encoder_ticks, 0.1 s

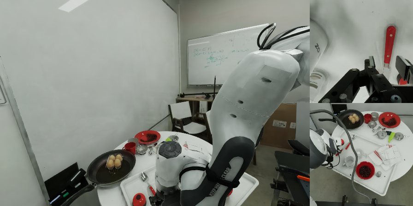R joints 37 57 -16 -104 5 166 60, 612 198 78, 20 -14 -97, 59 81 0, 36. Camera 388 543 640, 55 -80 -24, -83 -55 -6
2470,2698,1864,867,2107,3935,2733,36

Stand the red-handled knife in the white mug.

2512,2730,1829,894,2101,3939,2767,36
